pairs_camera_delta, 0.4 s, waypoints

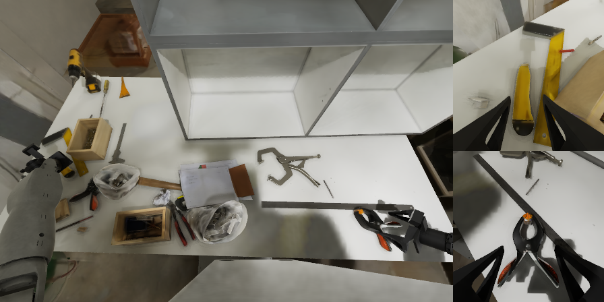R 595 270 683, -50 -5 87, 67 -66 35, 89. L -730 57 809, -50 -3 87, 64 -68 35, 55. Base. Head 0 62. Camera 797, 0 -47 -88

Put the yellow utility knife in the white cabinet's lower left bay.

R: position x=+0 y=+4 z=+1 rotation rx=-0.1 ry=+0.1 rz=-0.4 | L: position x=+5 y=+10 z=+5 rotation rx=-0.5 ry=-0.1 rz=-0.1 grip=+1
